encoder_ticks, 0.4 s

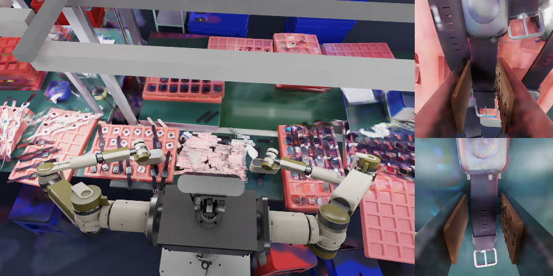R joints -36 48 -106 -122 -76 -110, 370 -285 19, -3 0 -100, -3 -100 0, 28. L joints 32 36 -116 -63 71 -75, 362 319 66, 2 -8 -100, 18 -98 8, 20. Camera -128 2 1357, 47 2 -88, 7 -100 1
1638,2595,847,663,1187,792,28,2409,2457,734,1335,2853,1196,20

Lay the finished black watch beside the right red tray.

1653,2589,831,675,1177,796,27,2388,2458,741,1283,2866,1214,14
